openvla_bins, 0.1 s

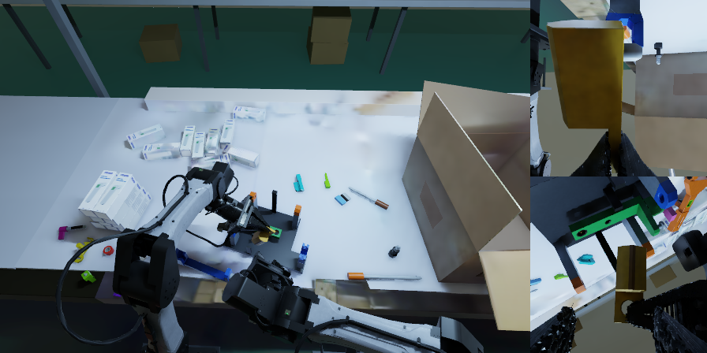R 1 215 695, -7 -29 95, -84 -50 -21, 51. L 2 142 743, 84 50 22, 29 -75 59, 6. Camera 872, -1 -62 -78

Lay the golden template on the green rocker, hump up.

127 126 130 129 129 126 138 129 129 128 125 128 127 0
